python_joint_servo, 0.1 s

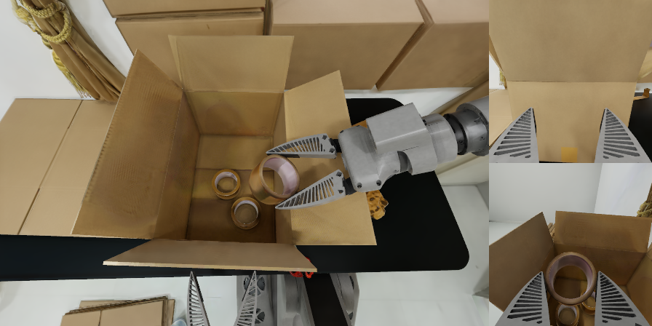R joints -21 -34 -48 -108 35 -42 55, 447 177 345, -8 87 -48, 99 11 3, 92. L joints 147 -3 -9 -127 -9 -31 -11, 275 284 202, 99 1 -15, 1 -100 0, 120. Camera 321 238 698, 40 0 -91, 0 -100 0
right.servo_j([-0.361, -0.599, -0.830, -1.888, 0.611, -0.728, 0.955])
right.gripper.move(0.092)
left.servo_j([2.561, -0.049, -0.159, -2.213, -0.152, -0.546, -0.186])
left.gripper.move(0.120)

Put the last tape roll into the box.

right.servo_j([-0.320, -0.517, -0.905, -1.821, 0.558, -0.738, 0.938])
right.gripper.move(0.085)
